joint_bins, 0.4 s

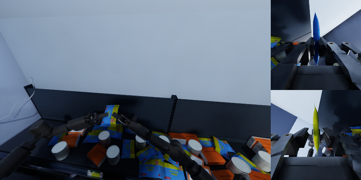R joints -70 85 49 -101 55 20 29, 518 107 277, 53 84 12, 44 -16 -88, 39. L joints -107 -68 103 -90 -126 65 18, 532 168 272, 16 -95 25, -45 16 88, 7. Torso joints 284. Base. Camera 107 -1 653, 90 -1 -44, 0 -100 1

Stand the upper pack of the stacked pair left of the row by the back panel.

129 129 128 130 128 128 128 133 128 128 128 128 128 128 128 6 128 128 128 128
